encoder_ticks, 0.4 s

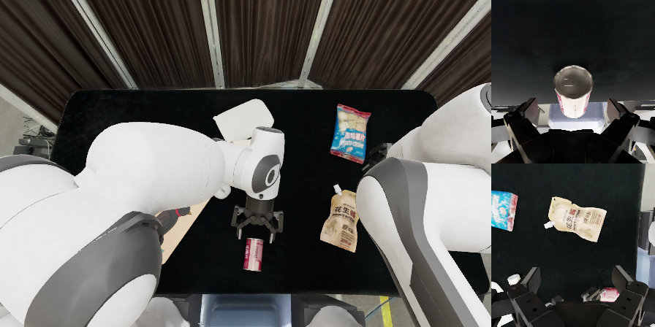R joints -1 -41 0 -153 0 112 44, 332 -257 309, 1 1 -100, -100 2 -1, 85. L joints -8 24 -27 -131 -12 112 -68, 247 -20 64, -71 6 -71, -8 -100 0, 83. Camera 173 0 857, 36 2 -93, 4 -100 -1
2035,1582,2045,308,2053,3327,2550,85,1957,2318,1746,563,1907,3318,1276,83

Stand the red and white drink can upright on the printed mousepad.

2035,1582,2045,308,2053,3327,2550,85,1940,2341,1746,506,1893,3401,1279,73
